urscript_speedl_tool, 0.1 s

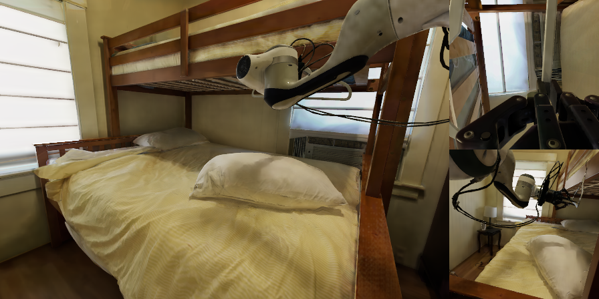R 291 -64 851, 70 19 68, -16 98 -11, 10. Camera 399, 1 20 98, 100 -4 0

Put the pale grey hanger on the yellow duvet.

speedl(in_tool([0.000, 0.000, 0.000, 0.01, 0.03, 0.02]), a=5)
rq_move(255)
